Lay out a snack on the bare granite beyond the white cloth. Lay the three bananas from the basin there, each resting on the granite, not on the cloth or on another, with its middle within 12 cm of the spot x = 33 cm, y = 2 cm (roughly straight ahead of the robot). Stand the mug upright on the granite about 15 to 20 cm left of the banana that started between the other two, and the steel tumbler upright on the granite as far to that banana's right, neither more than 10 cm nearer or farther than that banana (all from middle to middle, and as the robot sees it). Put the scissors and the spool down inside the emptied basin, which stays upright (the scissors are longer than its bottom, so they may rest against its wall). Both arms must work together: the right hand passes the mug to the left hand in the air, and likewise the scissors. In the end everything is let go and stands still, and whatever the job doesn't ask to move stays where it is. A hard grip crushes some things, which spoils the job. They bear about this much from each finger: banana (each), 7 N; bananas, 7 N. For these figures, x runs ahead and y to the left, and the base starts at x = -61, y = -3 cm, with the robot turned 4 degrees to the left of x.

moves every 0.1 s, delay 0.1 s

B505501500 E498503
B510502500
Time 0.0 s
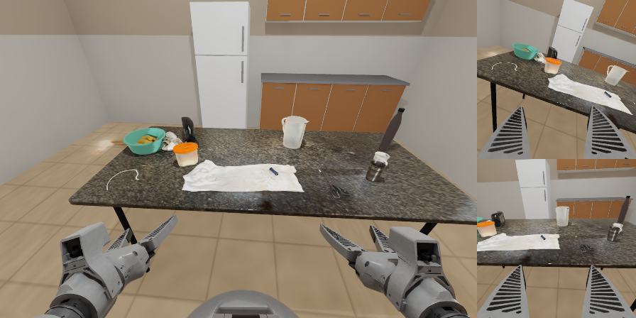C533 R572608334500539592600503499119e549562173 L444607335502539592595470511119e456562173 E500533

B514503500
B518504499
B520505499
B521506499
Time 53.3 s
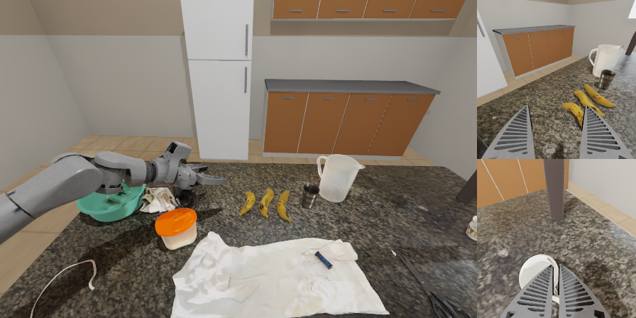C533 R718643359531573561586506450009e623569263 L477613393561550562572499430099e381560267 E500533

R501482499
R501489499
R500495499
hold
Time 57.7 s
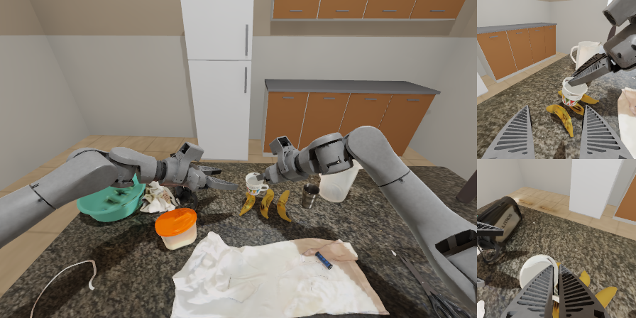C533 R516621399463571560587505548008e586589290 L490614388571551549557499418099e384561275 E500533

R483492507497497499492e492483522 L514495501501505499500
R493494504e503491508 L504497503
R502496505 L500499502
R500498503
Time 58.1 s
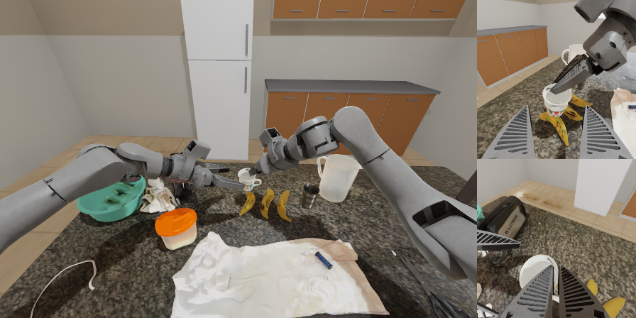C533 R511618401462574556586505551008e582584299 L495613388574550545552500414099e386561279 E500533

R499499502 L499501501
R498499502
hold
hold
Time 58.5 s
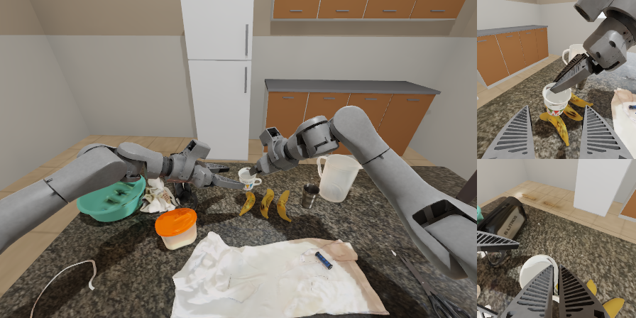C533 R511618401462573556586505551008e582583299 L495613388574550545552500415099e386562279 E500533

hold
L509507505
L519513511
L525515516
L527513518
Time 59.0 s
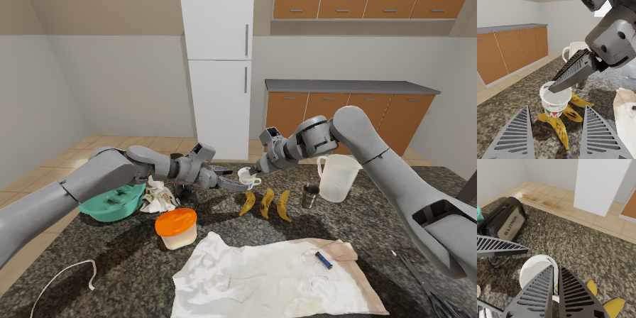C533 R510618401462573556586505551008e582583299 L500617391574551544552499415099e389564282 E500533

L523510515
L519506513
L510502508501501500460
L504498504501501500460
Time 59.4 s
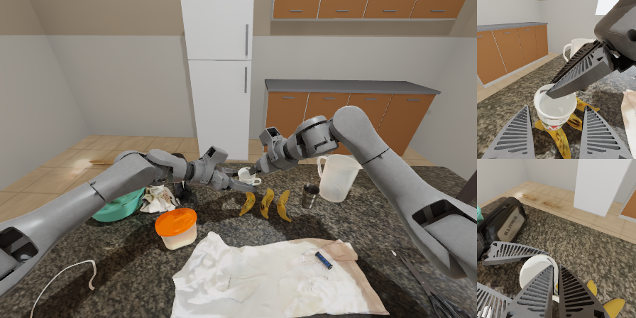C533 R510618401462573556586505551008e582583299 L507622395574551544552499415090e395569288 E500533

L501497502501500500475
L503497499501500499488
L502497499501501500488
L502497499501501500488
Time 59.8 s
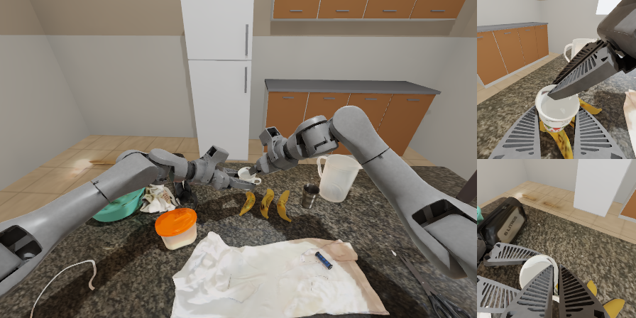C533 R510618402462573556586505551008e582583299 L507623397573551545552500415069e396569289 E500533

L502497499
L502498499
L502498499
L502498499
L502498499
L502498499
L502498499
L502498499
R500500499500500500522 L502498499
R500500499500500500522 L502498499
R500500499500500500518 L501498499
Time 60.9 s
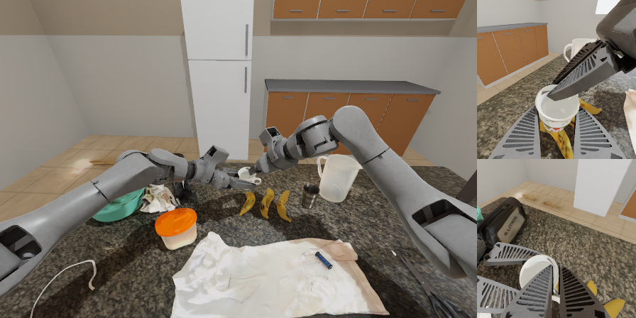C533 R510618402462573556586505551018e582583299 L508622396574551545552500414069e396569289 E500533

hold
hold
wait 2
R502493498
R503486497
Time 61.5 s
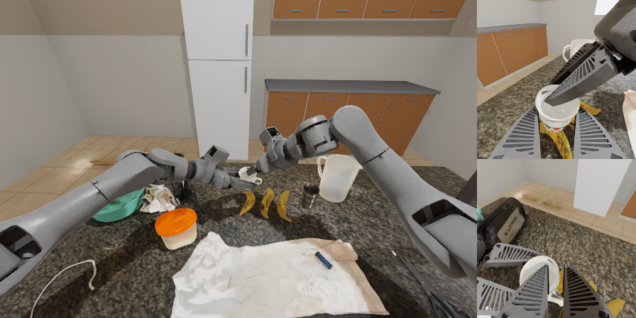C533 R510617401462573557586505551028e582583299 L508622396574550545551500414069e396569289 E500533

R504479496
R504473496e518480510
R505476497e524477509
R510477503
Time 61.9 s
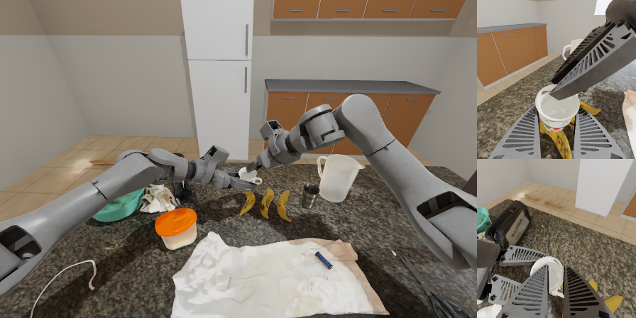C533 R510610398461574555585507552028e584580301 L508622396574550544551500414069e396569289 E500533

R506487504
R502495502e506494502
Re505496501
R501498501
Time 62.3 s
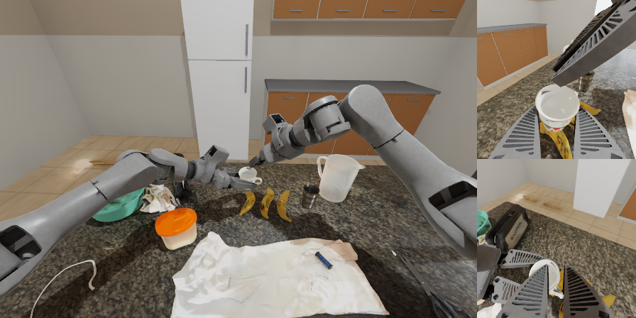C533 R512606399462573556586505551028e588576303 L508622396574550544551500414069e396569289 E500533

hold
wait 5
R505496496502501504500
R510493492503503508500
R530499478502505510500e549508455
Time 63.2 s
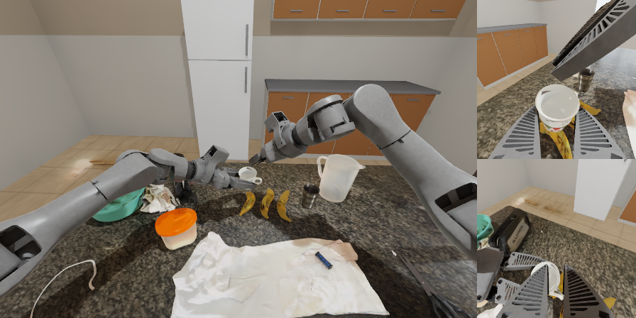C533 R513603398459570559586508551028e593576299 L508622396574550545552500414069e396569289 E500533

R545504465502505510500e565503434
R559508460501505507508
R559517455499504505508
R555522454497504503509
